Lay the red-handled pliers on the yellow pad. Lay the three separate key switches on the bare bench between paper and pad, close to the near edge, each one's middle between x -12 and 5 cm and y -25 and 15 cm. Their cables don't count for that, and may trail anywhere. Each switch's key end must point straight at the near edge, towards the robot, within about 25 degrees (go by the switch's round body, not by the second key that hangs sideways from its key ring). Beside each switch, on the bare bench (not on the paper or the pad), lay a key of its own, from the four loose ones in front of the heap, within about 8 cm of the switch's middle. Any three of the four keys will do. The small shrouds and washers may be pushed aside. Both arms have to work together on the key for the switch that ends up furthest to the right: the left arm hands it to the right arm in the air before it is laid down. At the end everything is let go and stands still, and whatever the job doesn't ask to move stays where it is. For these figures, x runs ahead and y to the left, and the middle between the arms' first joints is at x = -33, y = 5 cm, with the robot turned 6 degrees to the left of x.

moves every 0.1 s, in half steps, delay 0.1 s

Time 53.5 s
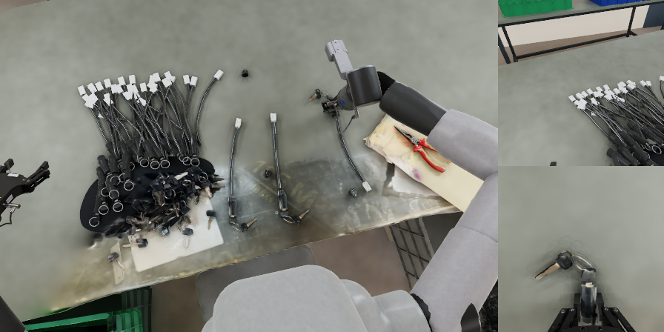C574 R560750362496597523598499520019e617663291 L384703307508558581599500489070e412704192

R500410498500498500490
R494394499502482500490
R492406490503470497490
R494436482503466497490
R492456480503464497490
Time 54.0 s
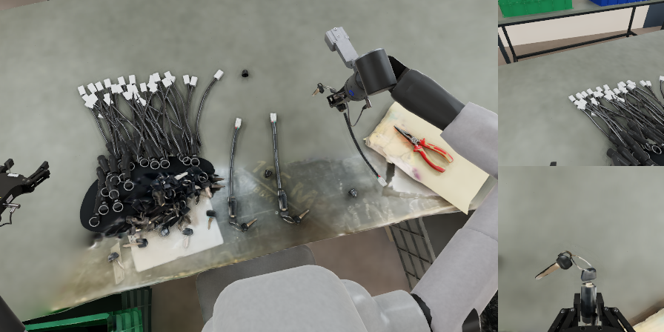C574 R559731358495597522592496538019e619656289 L384703307508558581599500489070e412704192

R495472476501464496490
R493478476501464496490
R495482476501464496490
R501480478501464494490
R499482477501464494490
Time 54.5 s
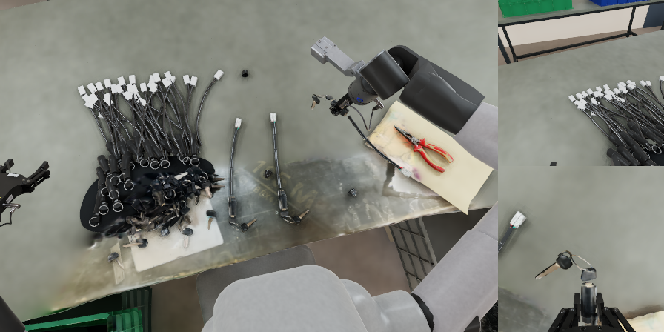C574 R558727351491598519574494567019e621649286 L384703307508558581599500489070e412704192

R497488477501464494490
R495494474501464496490
R496496472501464496490
R496498472501464496490e501464486
R493496474500464498490e501464486
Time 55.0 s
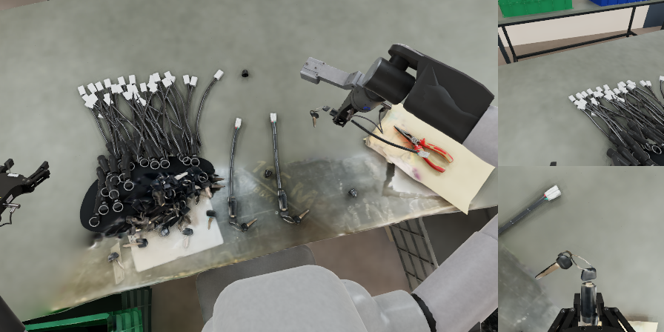C574 R557726344489598516547491588019e622642283 L384703307508558581599500489070e412704192

R499494477503462497490
R497496475503462497490
R496498470501464496490
R496498472499464496490
R497498475499464496490e512514492
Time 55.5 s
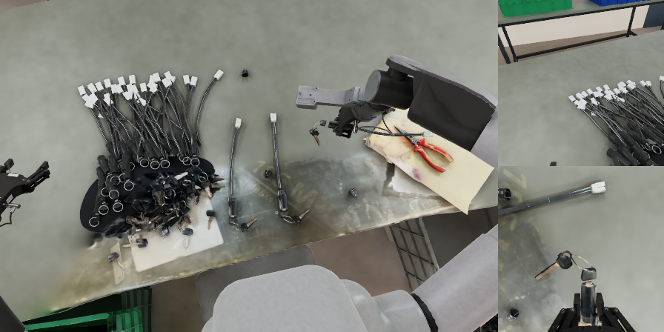C574 R556726337488598513514489598019e623637280 L384703307508558581599500489070e412704192

R497498475501464496490e518526494
R492504470498464500490
R495504468498462498490
R498502471498464498490
R496500470498464498490e511520496
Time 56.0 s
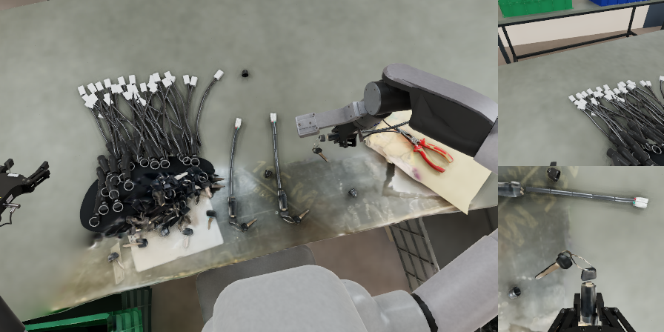C574 R555726331487599509482489598019e625639279 L384703307508558581599500489070e412704192

R498500471499464496490e511524498
R493504468496464499490
R495504468494462499490
R498504471497462497490
R500504471497464497490
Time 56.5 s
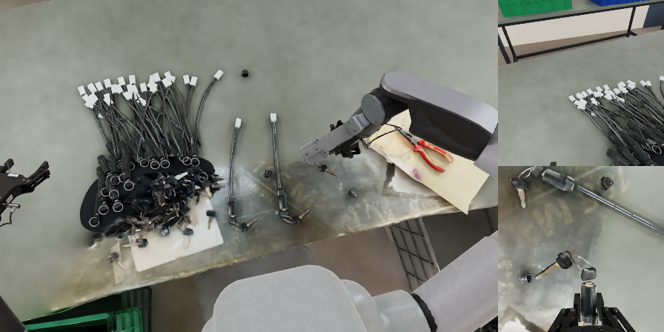C574 R555727323488599502447492584019e626641278 L384703307508558581599500489070e412704192

R498502471495464497490
R498502471495464497490
R498504471497462497490e499506504
R499506469494462499490e499506504
R497506469492464500490
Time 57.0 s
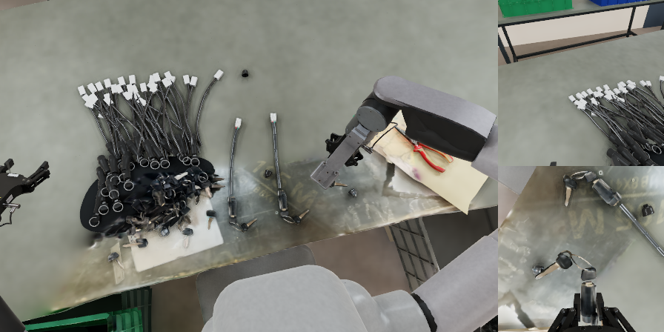C574 R554727316491599494424497564019e626641279 L384703307508558581599500489070e412704192

R500508471494464501490
R500510471494464499490
R499512467492464500490
R499514467492462500490
R501520469492464500490
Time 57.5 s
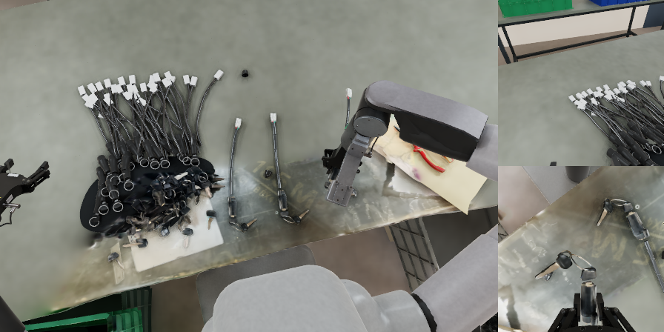C574 R554730308494599485405499532019e624642281 L384703307508558581599500489070e412704192

R501524469491464502490
R501538469491464504490
R501550469491466504490
R501534478494480501490
R503530488496492499490
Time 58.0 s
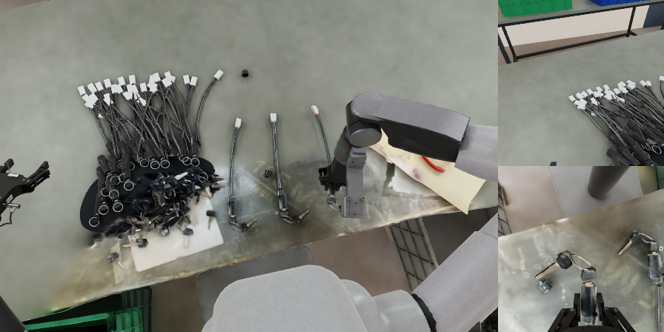C574 R553738301497597477400498504019e622644284 L384703307508558581599500489070e412704192

R501534496
R503536495
R501530496498498500490
R501524496
R503518497
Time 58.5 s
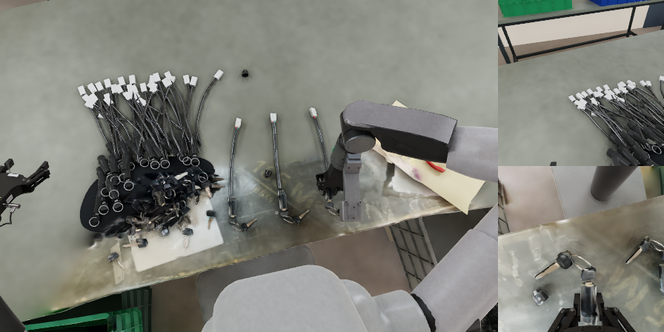C574 R553746301497597477400497502019e620646287 L384703307508558581599500489070e412704192

R503516497
R502514498500498500490
R502514498
R502514498
R502512498
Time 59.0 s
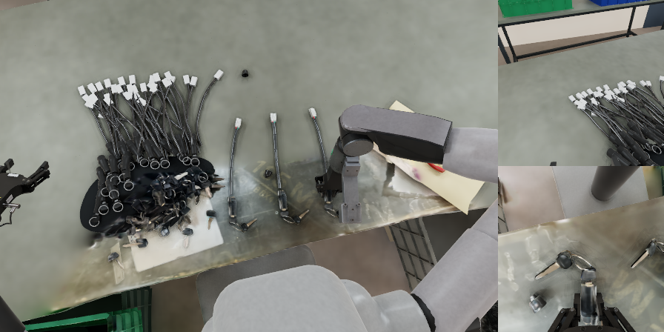C574 R553749300497597477400497501019e619647287 L384703307508558581599500489070e412704192

R502506498
hold
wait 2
R500500500498498500518 L500500500500500500493
R500498500498498500518 L500500500500500500493
R500498500500500500514 L500500500500500500495
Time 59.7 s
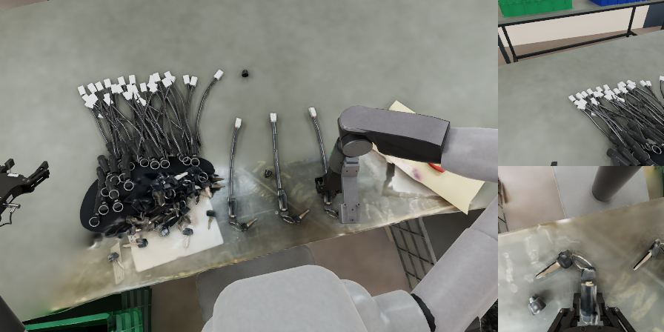C574 R553750300497597476400497500032e619647287 L384703307508558581599500489065e412703192

hold
R505470503502504500500 L509510498491506504500
R509440506502508502500 L515520495480510508500
R506434510503510505500 L516522493477510509500
R515444518508518512500e553510444 L520526494475514509500e461434491
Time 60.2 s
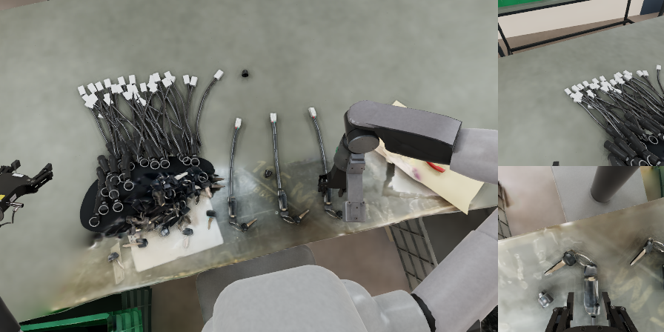C574 R555743300496597476400497504035e623646283 L386705307510565575599502485064e409699192

R526452520509528516500e568528425 L524532493471518510500e454418496
R534464522506534518500 L519536488466518513500
R532472521506534520500 L523534487469520511500
R532476521504534519500 L525532481471520512500
R534478522502534517500 L526532477471522512500e475416513
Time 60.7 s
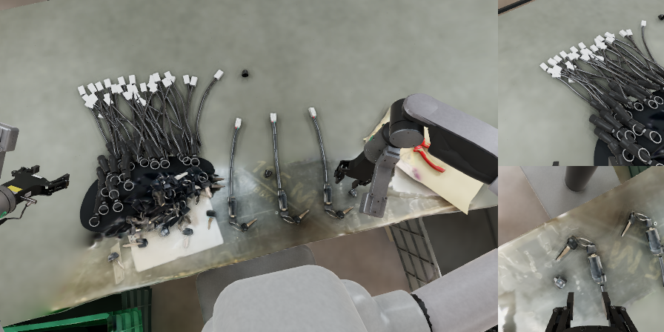C574 R562733305478596485406483529035e636653266 L393714304514583554595505468064e399681192

R534476522498534516500 L529532472471524512500e480428514
R534476522497534516500 L522532464472524514500
R536476524495536513500 L533528460477526511500
R536474524493536513500 L539530455479528510500
R532476523493532513500 L536530447481526510500
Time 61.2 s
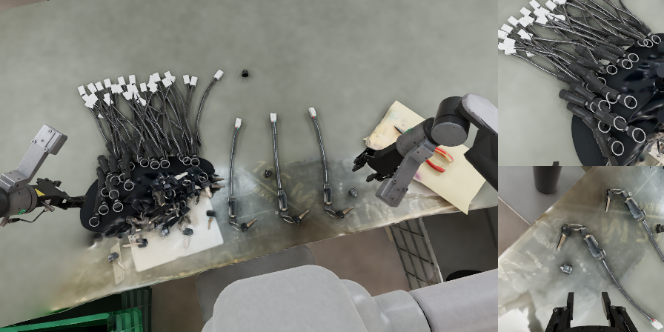C574 R572727310461592491424473559035e643662252 L402724294514596526583503444064e396669195

R530478521492528510500 L535530442484526509500
R523482515492522507500 L525524452486520507500
R525490510491520504500 L523524450488518508500
R525490508489520506500 L527524443490520508500e502450474
R526490510489522506500 L525526434490520510500
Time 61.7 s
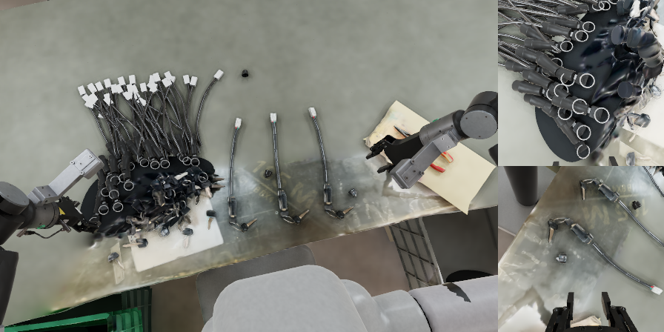C574 R577722314453588494439472574035e644662247 L409729282511598514572501430064e396663192

R527492508487522503500 L523522433492520510500
R527490508487520503500 L523520433493520511500
R525494506487518503500 L523522435492518510500
R518500502491512502500 L514516454494512507500
R516498503491510502500 L512512464497510503500
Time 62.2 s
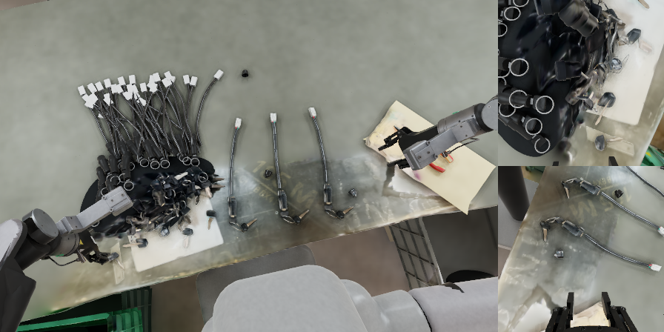C574 R583719317448585495454477586035e644658246 L415735267505600506559502419064e398649185

R513492505493512503500 L510510465497510505500
R514498503494510501500 L511508468497510505500
R510496502494508501500 L510508475497508503500
R507496504496506501500 L507508479498504502500
R508500502496504501500 L506506483500504502500
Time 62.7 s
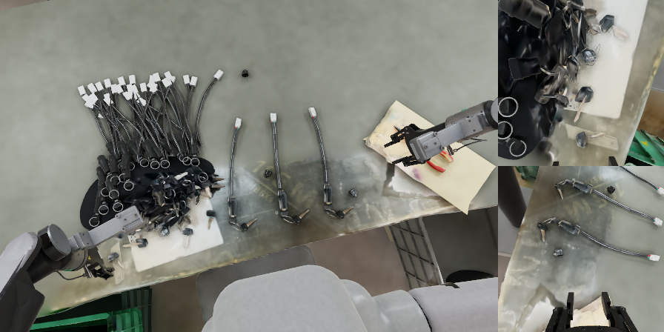C574 R585717318446584494461481590035e644655246 L418737259502600503552502415064e400643182

R506498501496504501500 L505504485500504502500
R506498501498504502500 L505502489500504502500
R506500501498504502500 L505502489500504502500
R505498503498504502500 L505504489500504502500
R503496503 L502504490
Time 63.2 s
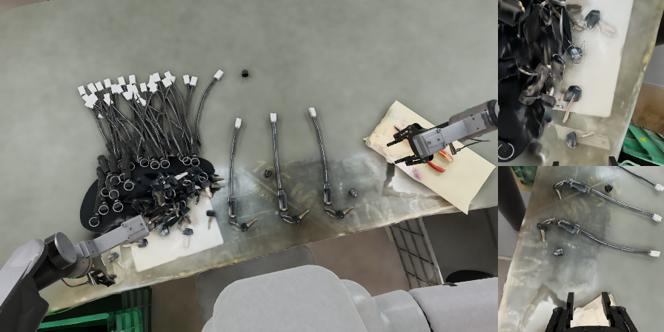C574 R586717319445583494465483592035e644653246 L419738255500600503549502413064e401640181

L501502496
hold
hold
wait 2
L501504504500498502500
L503508507
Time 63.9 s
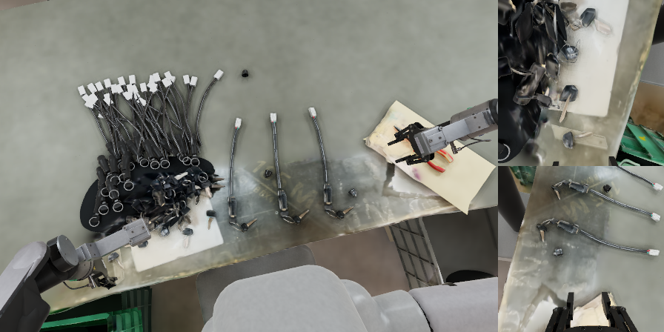C574 R587717319445583494465483592035e644653246 L419739255499600503550503413064e401640181

L505510503498498498500
L503510503498496498500
L503512505500494500500
L505510503
L503510503
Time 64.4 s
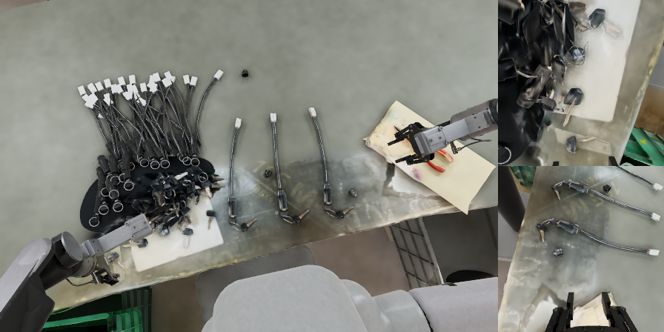C574 R587717319445583494465483592035e644653246 L420741257499600503552503415064e400644182

L503514503498496500500
L502512502
L503512505
L501512504500498500500
L502512502
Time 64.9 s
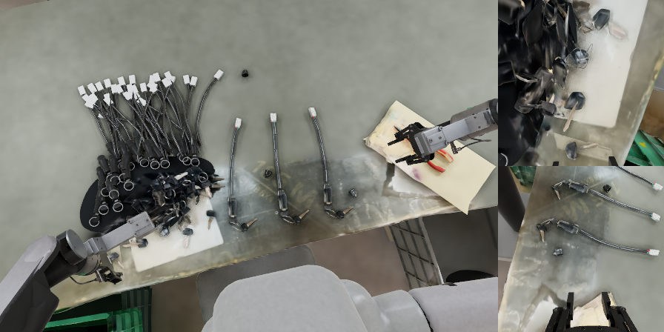C574 R587717319445583494465483592035e644653246 L421744258499600502554502416064e399647184

L502512502500496500500
L502514502
L502512500
L500514500
L500514500
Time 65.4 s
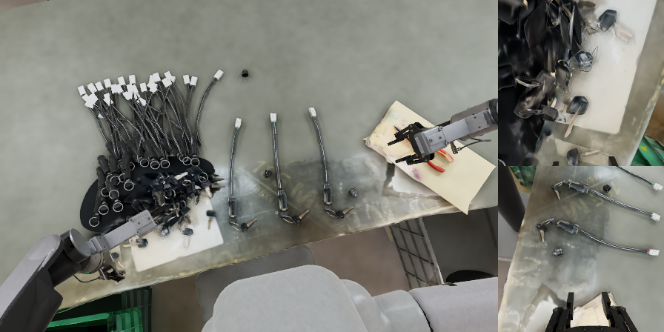C574 R587717319445583494465483592035e644653246 L421746258499600503555503416064e398649185

L500512498
L500514498
L500516500
L500514498
L498510498
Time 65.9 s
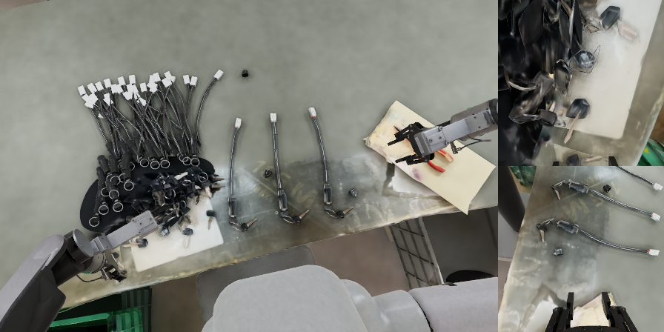C574 R587717319445583494465483592035e644653246 L421749258499600502555502417064e398651186

L498508498
L500508500
L500510500
L500510498
L500510498
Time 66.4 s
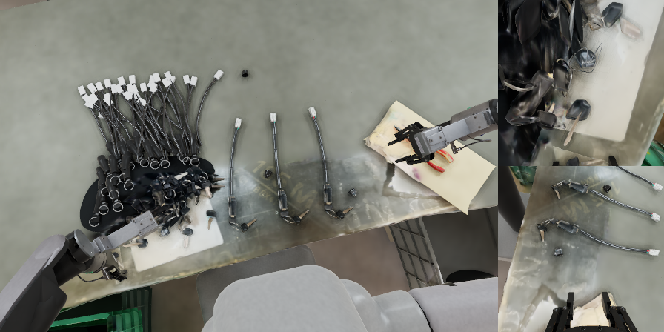C574 R587717319445583494465483592035e644653246 L421751258499600502555502417064e397652186

L500510498
L500500500
hold
L500500500
hold
L500500498500500500460
L500498498500500500460
L498500500500500500460
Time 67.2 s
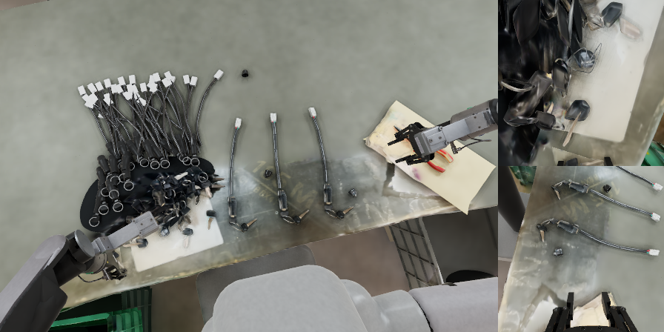C574 R587717319445583494465483592035e644653246 L421751258499600502555502417050e397652186

L498500500500500500460
L500500500500500500460
L500500498500500500460
hold
hold
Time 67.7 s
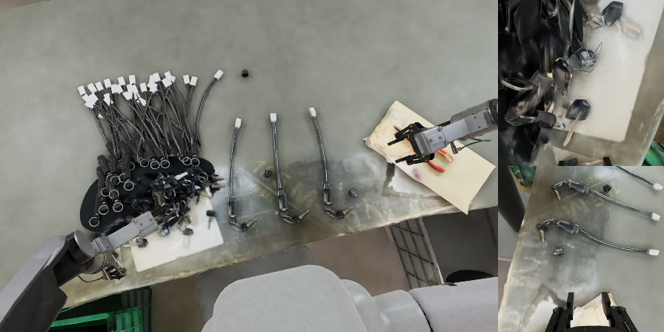C574 R587717319445583494465483592035e644653246 L421751258499600502555502417050e398651186

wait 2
L516462502499502496490
L530424505497506493490
L546434512500510492490
L560464515501512488490
L567480511500512484490
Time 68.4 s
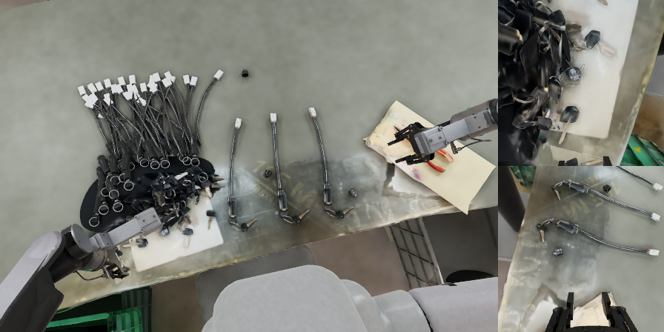C574 R587717319445583494465483592035e644653246 L430740259507600500550497413050e398652186

L569486511500512484490
L574492510500514484490
L574494510500514484490
L573494514500512484490
L574496516499514485490
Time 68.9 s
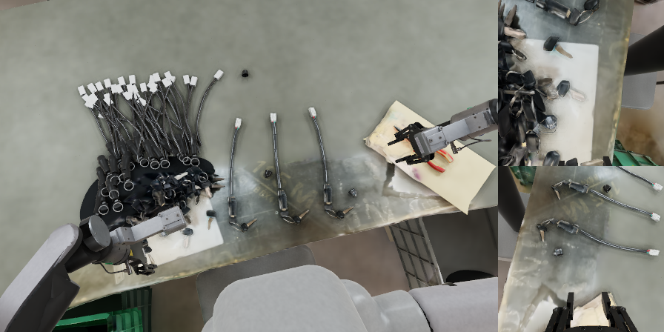C574 R587717319445583494465483592035e644653246 L447738261520598498539490409050e396663192

L572496516501514486490
L573498520503514488490
L570500526502514492490
L570498526502516492490
L562496532505516497490
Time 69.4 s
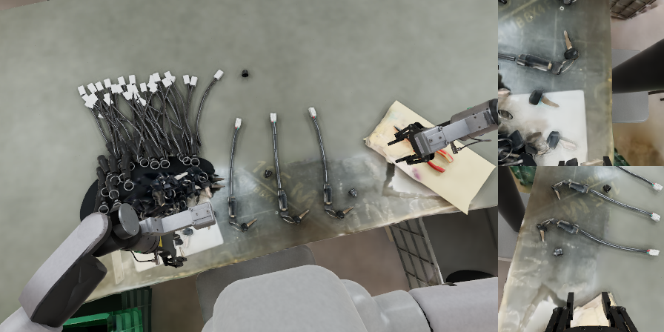C574 R587717319445583494465483592035e644653246 L465738267528596496526488404050e397676206

L564498535506518499490
L564498535504518501490
L561500538503518503490
L557502546507518508490
L556502543507518508490
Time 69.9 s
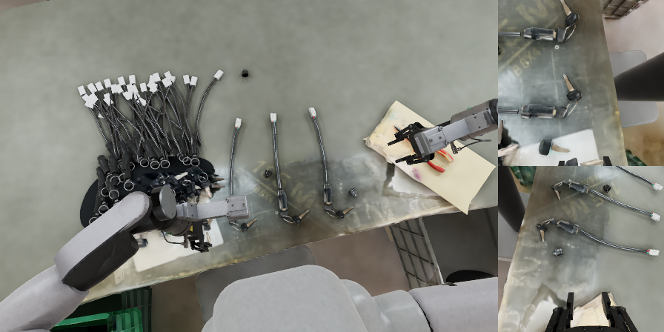C574 R587717319445583494465483592035e644653246 L480739276525597496512493401050e402679227

L554502543506518510490
L553504547506518511490
L551502546506518511490
L551508546504518511490e552464587
L549512546504518511490e556462580
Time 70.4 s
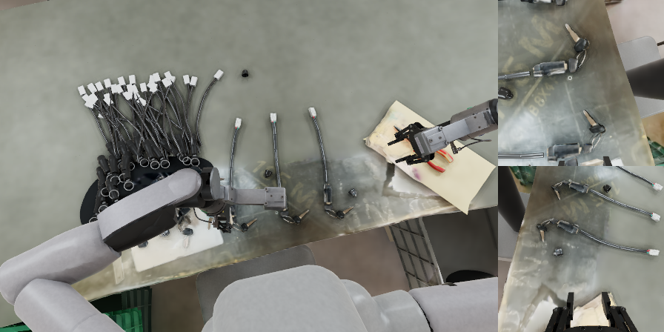C574 R587717319445583494465483592035e644653246 L494740287516599497496497400050e412677249

L541512546505516513490
L528506531504510509490
L518516518501506504490
L514524511500504502490e520484521
L512526509500504502490e518478520
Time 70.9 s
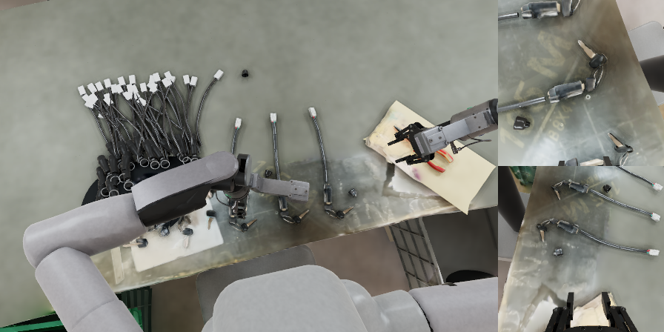C574 R587717319445583494465483592035e644653246 L501744294510599498487499401050e421672261

L505518513503504505490
L506514510
L507512506500502502490
L505512505e511478513
L507512504500502502490e513474513
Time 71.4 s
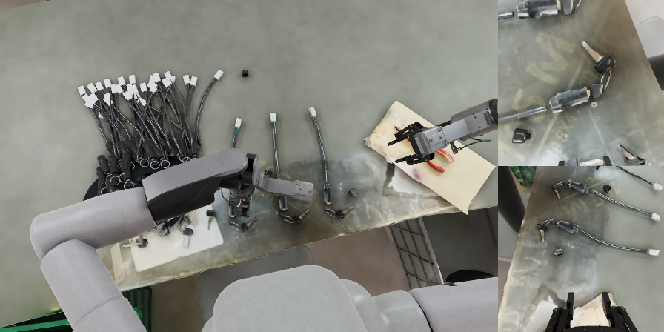C574 R587717319445583494465483592035e644653246 L503748296508600498485499401050e424670263

L502510511503504505490
L505510507
L503504505
Le502490502
hold
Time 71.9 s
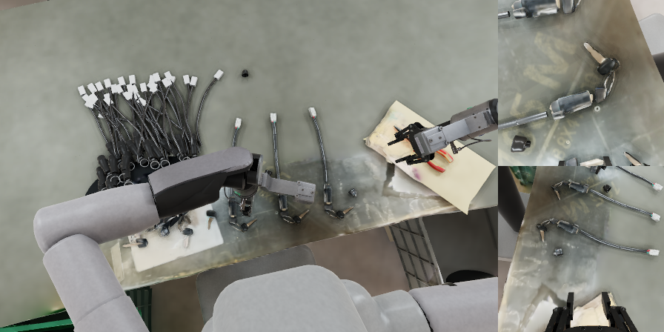C574 R587717319445583494465483592035e644653246 L504750297507600498484499401050e427667265

hold
hold
hold
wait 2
L500500500500500500514
L500500500500500500510
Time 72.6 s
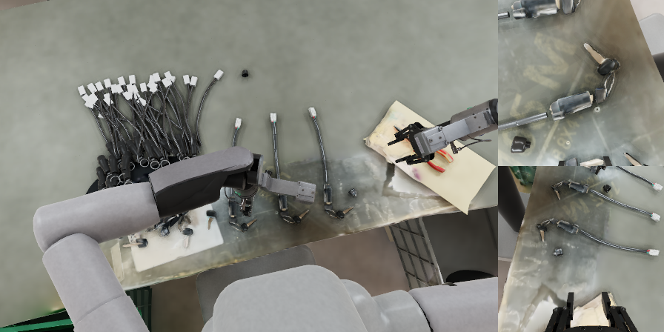C574 R587717319445583494465483592035e644653246 L503750297506600499483500401050e427666266

L500500500500500500507
hold
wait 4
L490462492
L479422483
L463428473498496500500
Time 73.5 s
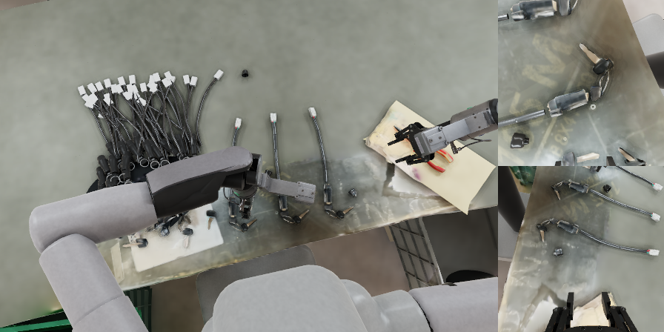C574 R587717319445583494465483592035e644653246 L502745295506600498483499401058e425663265

L451456464496496501500e458446466
L448472458493496503500e461446463
L444478465
L442484458498496502500
L444488455494496501500
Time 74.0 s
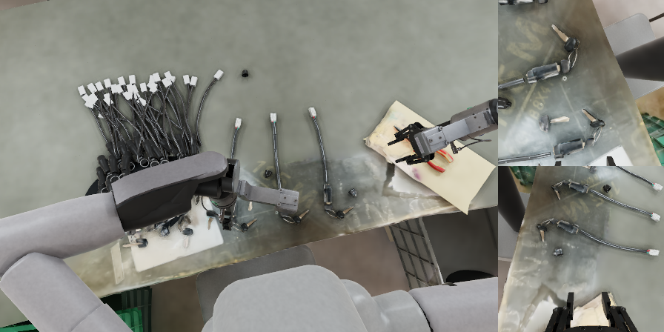C574 R587717319445583494465483592035e644653246 L489735285506600495487496401058e414651254

L442490456496496501500e465462447
L437492459497496503500e466456443
L434492467499496504500
L435496469497496503500
L433498469499494504500
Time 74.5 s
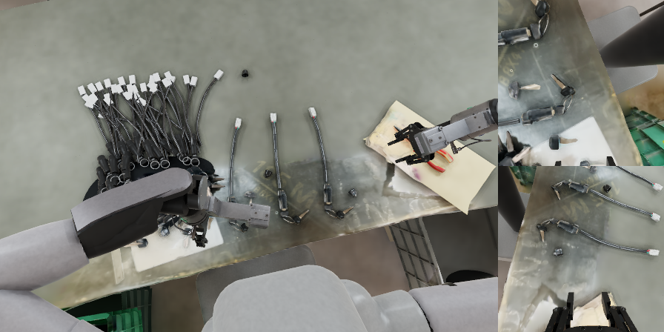C574 R587717319445583494465483592035e644653246 L474733276504600492489492401058e405645240

L435500471
L434502475500496502500e475482427
L429504480502494502500e479482428
L429504486503494503500
L431506487503494503500
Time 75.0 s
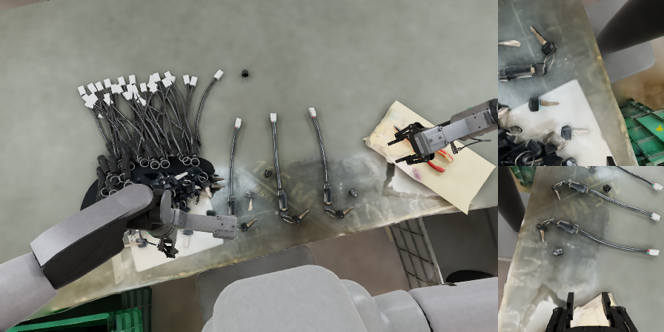C574 R587717319445583494465483592035e644653246 L458734271502600494492494400058e399643224

L431508489505494503500
L439508490503494503500
L463506492
L468506495502496500500
L466506497
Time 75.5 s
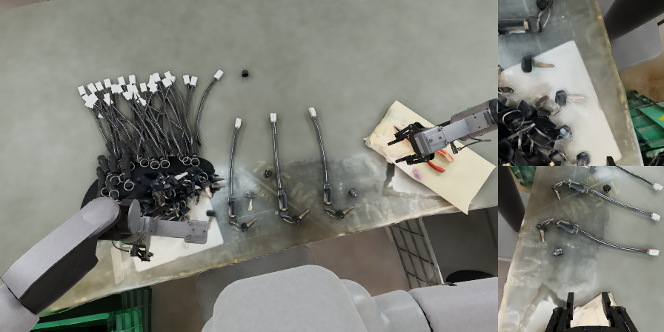C574 R587717319445583494465483592035e644653246 L443736270499600498496498400058e396647209

L468506495502496500500
L474504496e497526469
L481504494502498500500e498526473
L485504495
L487504495
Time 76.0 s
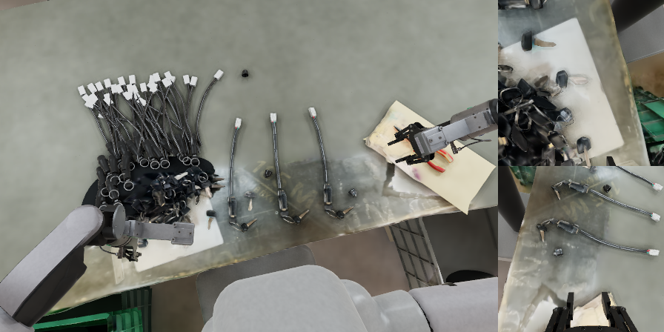C574 R587717319445583494465483592035e644653246 L437737269498600501497501400058e395651202

L487504495
L486502497500498500500
L486502497
L490502498
L495500497
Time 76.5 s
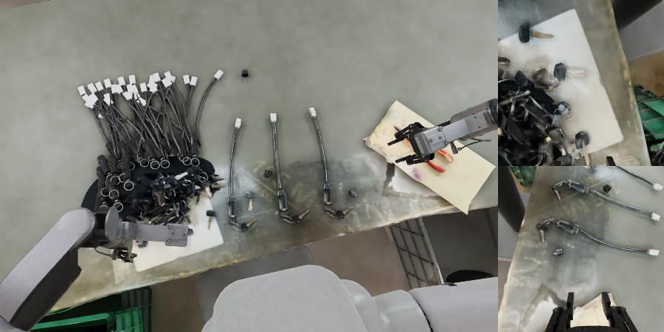C574 R587717319445583494465483592035e644653246 L434738269499600501498501400058e395653200

hold
hold
hold
hold
hold
hold
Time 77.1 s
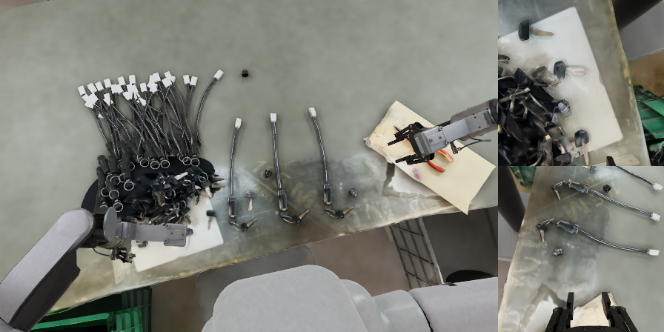C574 R587717319445583494465483592035e644653246 L434738269499600501498501400058e395653199

hold
L504518499500500500480
L509536498500498500480
L507528495500500500487
L507532489
L506540483
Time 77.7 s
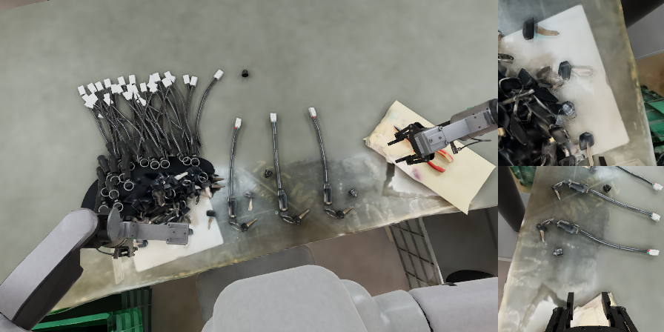C574 R587717319445583494465483592035e644653246 L434740271498600504499504400035e395653200

L500500500500500500500
L500500500500500500500
L500500500
L500500498
hold
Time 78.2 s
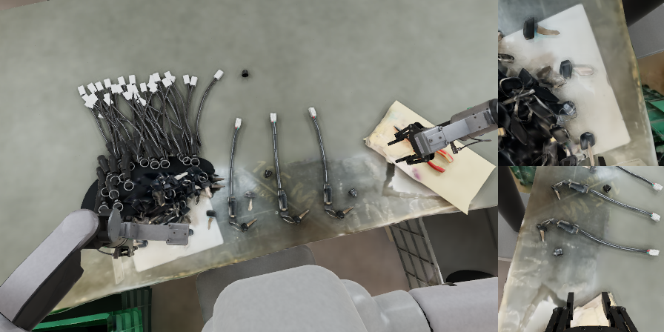C574 R587717319445583494465483592035e644653246 L434739271497600504498504400036e395653200

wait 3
L501498494
L504494491500498498500
L507494489
L506498491
L506502491500498498500
